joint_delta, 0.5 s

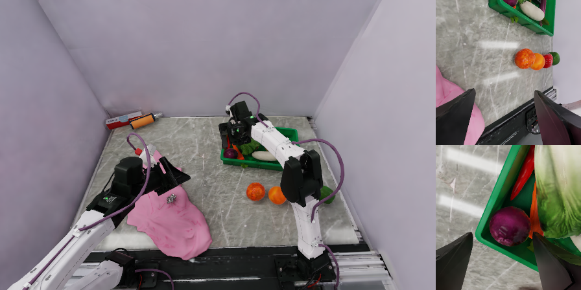R joints 24 128 115 -45 -4 10, 488 -79 116, 48 28 -84, 30 -94 -14, 77. L joints -20 58 43 -16 20 -47, 263 123 204, 64 -60 -47, -7 -66 75, 75. Camera -73 5 823, 62 -3 -79, -4 -100 1

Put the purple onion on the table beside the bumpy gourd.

R504510422560529503501 L500500500500500500501
